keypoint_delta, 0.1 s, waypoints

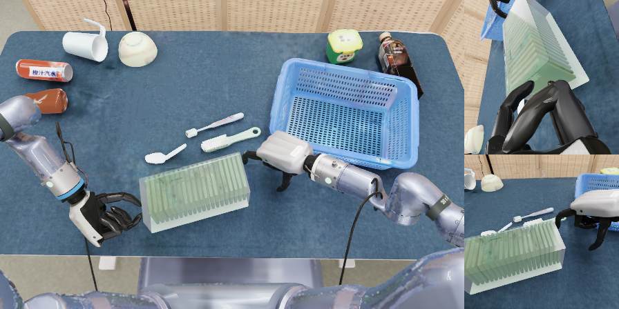R 71 720 323, -46 81 -36, -78 -17 61, 90, tips -37 79 129, -49 152 135, -46 76 90, -56 72 72, -63 75 50. L -205 720 240, 71 48 51, -4 76 -65, 19, tips 21 96 109, 46 114 133, 39 78 82, 46 78 64, 56 80 46. Camera 795, 0 88 47, 100 0 0

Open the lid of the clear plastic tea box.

R507499490505500495495498501t500501500i500500500 L507500494500495504500502498t500500501i500500500
